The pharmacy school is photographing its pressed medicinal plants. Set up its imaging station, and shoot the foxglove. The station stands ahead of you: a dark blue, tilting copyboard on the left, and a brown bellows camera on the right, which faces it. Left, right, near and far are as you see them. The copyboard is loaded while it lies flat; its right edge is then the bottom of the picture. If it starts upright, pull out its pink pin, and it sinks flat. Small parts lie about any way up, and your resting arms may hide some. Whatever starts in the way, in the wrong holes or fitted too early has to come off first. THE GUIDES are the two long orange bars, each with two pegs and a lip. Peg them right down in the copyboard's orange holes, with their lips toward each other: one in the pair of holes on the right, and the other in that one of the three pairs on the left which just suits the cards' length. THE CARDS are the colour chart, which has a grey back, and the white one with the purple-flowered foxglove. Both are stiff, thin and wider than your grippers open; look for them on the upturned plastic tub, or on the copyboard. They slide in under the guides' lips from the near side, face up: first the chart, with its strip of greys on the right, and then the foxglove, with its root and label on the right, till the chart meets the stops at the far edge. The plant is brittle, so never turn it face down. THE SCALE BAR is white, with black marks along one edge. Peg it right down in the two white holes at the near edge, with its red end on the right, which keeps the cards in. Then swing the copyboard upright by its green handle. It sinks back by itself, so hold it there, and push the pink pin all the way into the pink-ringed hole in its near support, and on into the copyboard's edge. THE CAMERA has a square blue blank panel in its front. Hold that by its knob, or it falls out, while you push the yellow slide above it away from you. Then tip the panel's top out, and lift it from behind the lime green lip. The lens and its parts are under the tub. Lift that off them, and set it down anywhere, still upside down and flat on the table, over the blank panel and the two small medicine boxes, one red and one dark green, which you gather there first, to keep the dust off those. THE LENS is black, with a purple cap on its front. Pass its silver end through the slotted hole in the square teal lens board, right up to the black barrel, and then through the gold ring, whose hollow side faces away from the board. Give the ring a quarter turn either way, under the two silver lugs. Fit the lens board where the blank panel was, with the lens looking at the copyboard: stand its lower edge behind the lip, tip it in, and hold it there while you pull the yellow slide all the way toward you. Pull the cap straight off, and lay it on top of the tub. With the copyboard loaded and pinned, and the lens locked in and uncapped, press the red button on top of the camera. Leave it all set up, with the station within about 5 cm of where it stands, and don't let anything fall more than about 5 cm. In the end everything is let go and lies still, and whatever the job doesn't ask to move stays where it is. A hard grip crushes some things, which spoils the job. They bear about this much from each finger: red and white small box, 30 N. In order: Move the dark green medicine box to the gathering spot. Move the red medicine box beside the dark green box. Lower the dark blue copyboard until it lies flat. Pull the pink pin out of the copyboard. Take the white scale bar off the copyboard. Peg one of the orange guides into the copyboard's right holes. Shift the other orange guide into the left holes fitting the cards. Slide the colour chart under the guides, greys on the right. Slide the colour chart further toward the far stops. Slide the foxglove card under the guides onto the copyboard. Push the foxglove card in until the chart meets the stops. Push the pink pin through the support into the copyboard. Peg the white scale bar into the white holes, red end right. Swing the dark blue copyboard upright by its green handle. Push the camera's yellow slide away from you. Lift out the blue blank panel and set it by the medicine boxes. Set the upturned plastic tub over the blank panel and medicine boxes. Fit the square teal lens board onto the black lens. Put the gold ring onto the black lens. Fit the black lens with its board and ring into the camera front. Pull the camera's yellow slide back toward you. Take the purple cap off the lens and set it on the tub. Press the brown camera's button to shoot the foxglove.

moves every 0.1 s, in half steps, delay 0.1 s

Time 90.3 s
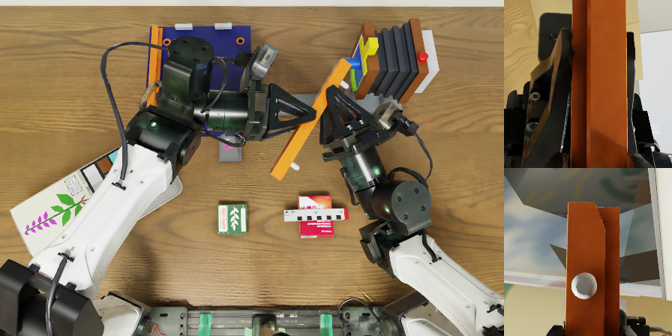C571 R530637328457466584473593524020 L524637317599516498515403484021

R498500501500500500525
R498500501500500500516
hold
hold
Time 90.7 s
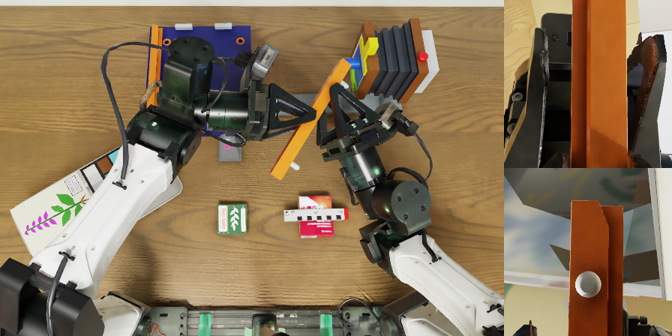C571 R530637328457466584473593524043 L524637318599516498516403484021

hold
R510506481
R520512465
R526516455
R521508466
R517510473
